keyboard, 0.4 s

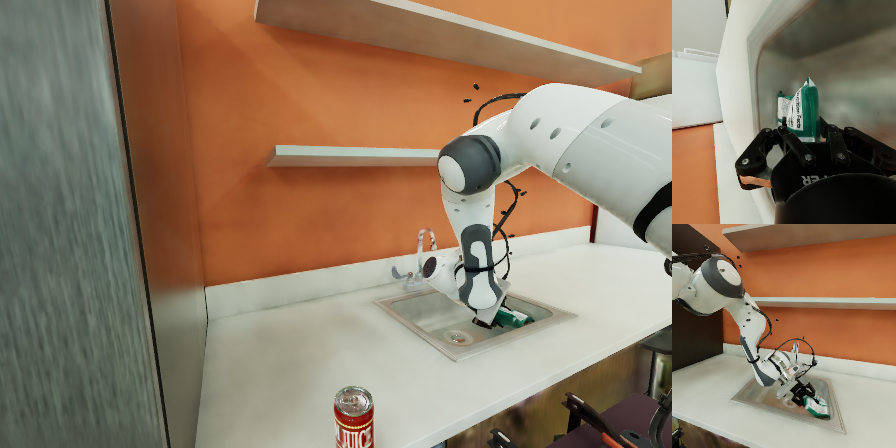R 535 446 844, 79 59 20, -54 81 -25, 56. Camera 513, -1 13 99, 100 4 0

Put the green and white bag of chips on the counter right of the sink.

> d3 r77
